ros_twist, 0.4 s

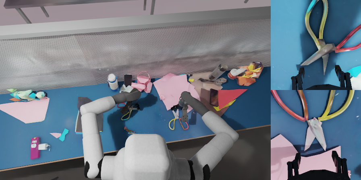R 420 -302 52, 0 2 -100, -13 99 2, 72. L 438 59 53, -1 -2 -100, 63 78 -2, 72. Camera 56 57 1256, 40 0 -92, 2 -100 1

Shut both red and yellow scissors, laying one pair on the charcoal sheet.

right_twist: {linear: {x: -0.002, y: -0.001, z: -0.004}, angular: {x: -0.04, y: 0.00, z: 0.08}}
right_gripper: {position: 0.072}
left_twist: {linear: {x: 0.005, y: -0.007, z: -0.004}, angular: {x: 0.05, y: -0.04, z: -0.09}}
left_gripper: {position: 0.072}
